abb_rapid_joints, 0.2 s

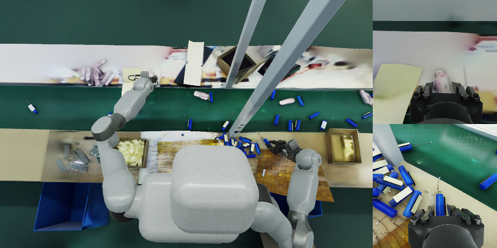R joints 87 -54 -116 97 -7 -26 -66, 329 -454 18, 43 30 -85, 59 -81 1, 32. L joints 4 -64 48 -44 -86 22 -23, 757 261 17, 68 4 -73, 6 -100 0, 49. Camera 16 6 1336, 30 1 -95, 2 -100 -1
T_ROB_R: MoveAbsJ [87.0,-54.4,-116.4,97.2,-6.5,-25.7,-65.8], vmax, fine, tool0;
T_ROB_R: g_MoveTo 32.0;
T_ROB_L: MoveAbsJ [3.8,-63.7,48.1,-44.4,-86.2,21.9,-22.8], vmax, fine, tool0;
T_ROB_L: g_MoveTo 49.3;

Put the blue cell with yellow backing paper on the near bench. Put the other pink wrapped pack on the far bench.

T_ROB_R: MoveAbsJ [87.0,-54.4,-116.5,97.1,-6.5,-25.6,-65.8], vmax, fine, tool0;
T_ROB_R: g_MoveTo 38.5;
T_ROB_L: g_MoveTo 50.3;
